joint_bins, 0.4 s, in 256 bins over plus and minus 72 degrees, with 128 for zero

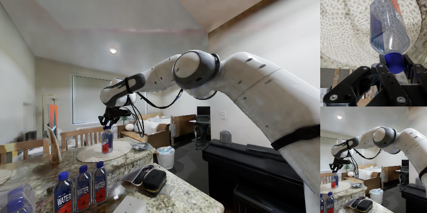R joints -6 37 18 -70 -13 136 8, 850 92 315, 49 7 -87, -10 99 2, 31. Camera 112 325 445, 70 -71 1, -71 -70 -2

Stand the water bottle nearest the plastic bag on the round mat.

129 132 127 132 127 128 128 0
